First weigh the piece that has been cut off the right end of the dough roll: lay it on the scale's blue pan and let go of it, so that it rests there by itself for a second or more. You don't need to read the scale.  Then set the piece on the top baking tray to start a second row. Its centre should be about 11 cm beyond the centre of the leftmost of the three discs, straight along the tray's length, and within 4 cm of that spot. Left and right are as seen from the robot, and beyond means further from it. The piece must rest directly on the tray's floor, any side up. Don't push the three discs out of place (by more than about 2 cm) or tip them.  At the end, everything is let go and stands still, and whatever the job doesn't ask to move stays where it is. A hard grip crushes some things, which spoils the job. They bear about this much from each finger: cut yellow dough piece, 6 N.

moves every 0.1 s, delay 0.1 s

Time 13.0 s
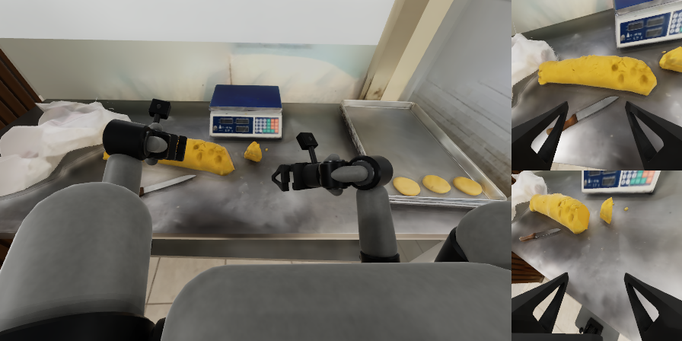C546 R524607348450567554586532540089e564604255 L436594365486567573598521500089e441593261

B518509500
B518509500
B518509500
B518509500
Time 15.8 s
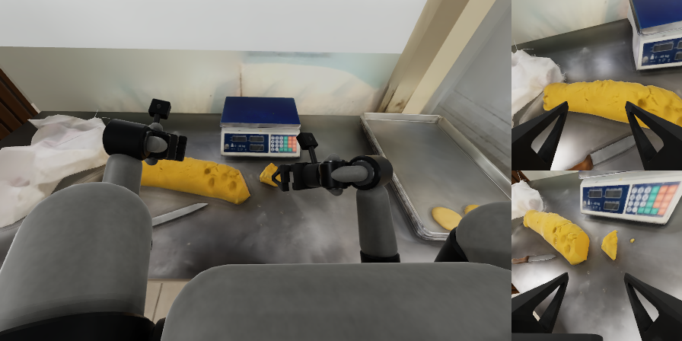C546 R524607348450567554586532540089e564604255 L436594365486567573598521500089e441593261

B517509500
B518509500
B518509500
B518509500
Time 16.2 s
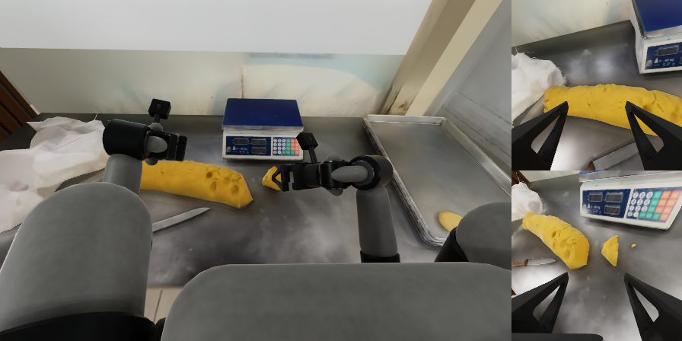C546 R524607348450567554586532540089e564604255 L436594365486567573598521500089e441593261

B518508500
B518508500
B518508500
B518509500
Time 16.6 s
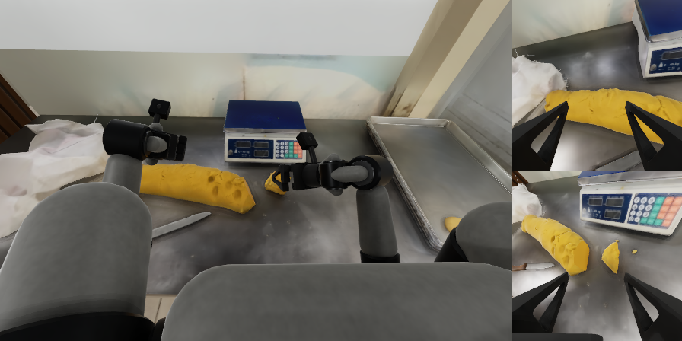C546 R524607348450567554586532540089e564604255 L436594365486567573598521500089e441593261

B518509500
B518509500
B518509500
B518508500
